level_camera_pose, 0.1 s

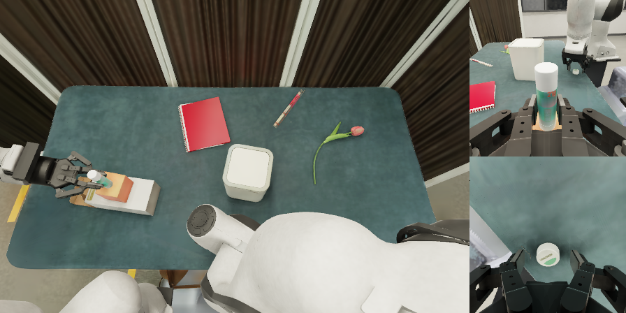R 16 838 34, 27 95 -15, 47 0 89, 59. L -383 666 213, 94 34 -8, -8 0 -100, 23. Camera 863, 0 92 39, 100 0 0
R504709258527595485547500589059 L404667303594534492492500400023

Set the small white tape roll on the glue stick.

R504710259527595485547501588060 L404667303594534492492500400000
